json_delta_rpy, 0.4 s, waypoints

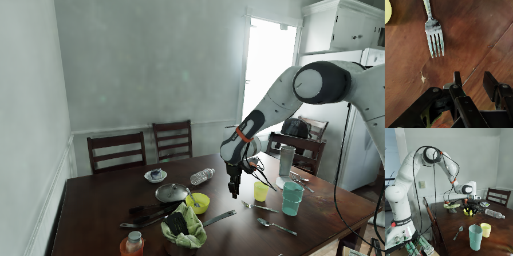R 529 -264 83, -12 -6 -99, -18 98 -4, 35. Camera 190 546 622, 59 -77 -24, -79 -61 3

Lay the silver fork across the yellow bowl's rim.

{"arm": {"position": {"x": -52.5, "y": -63.0, "z": -13.4}, "rotation": {"roll": -2.2, "pitch": 18.1, "yaw": 8.2}}}
